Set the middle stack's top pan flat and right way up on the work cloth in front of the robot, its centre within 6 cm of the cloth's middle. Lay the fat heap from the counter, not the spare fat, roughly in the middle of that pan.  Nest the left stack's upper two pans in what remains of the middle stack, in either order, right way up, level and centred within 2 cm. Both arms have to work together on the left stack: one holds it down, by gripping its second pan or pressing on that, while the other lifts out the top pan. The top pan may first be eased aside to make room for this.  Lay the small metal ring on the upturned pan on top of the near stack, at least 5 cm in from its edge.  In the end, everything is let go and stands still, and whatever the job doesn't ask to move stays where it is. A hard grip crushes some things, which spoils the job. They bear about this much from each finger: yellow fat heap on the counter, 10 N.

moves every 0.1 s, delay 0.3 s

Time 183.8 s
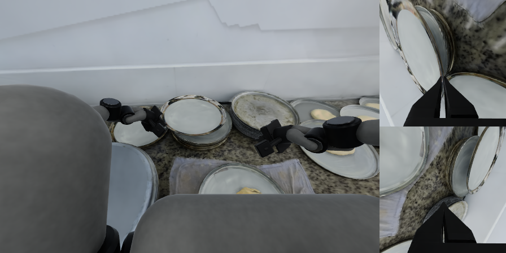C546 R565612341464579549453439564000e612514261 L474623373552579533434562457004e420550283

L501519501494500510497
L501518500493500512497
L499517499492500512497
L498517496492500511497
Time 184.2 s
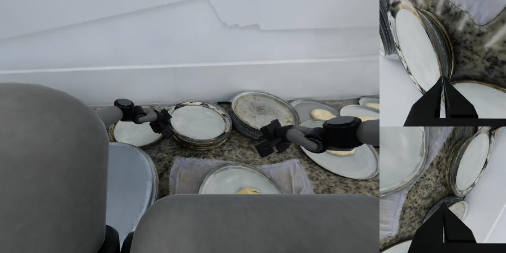C546 R565612341464579549453439564000e612514261 L477629374545585528428553456004e424553287

L498513496494500508497
L496513494495500507496
L495511494496500505496
L495510494497500504496
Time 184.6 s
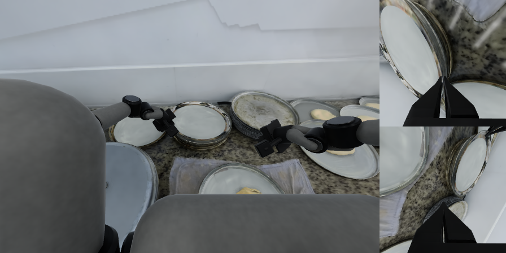C546 R565612341464579549453439564000e612514261 L478632375534591522422541452005e428554291

L495510494497500503496
L495510493497500503496
L495509493497500503496
L495508495498500502496
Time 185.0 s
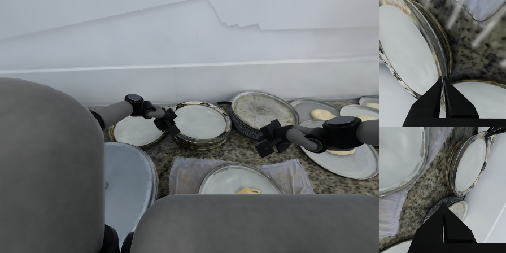C546 R565612341464579549453439564000e612514261 L478633376532592521421538452005e429554292

L496506496
L497505496
L498503497
L499502498
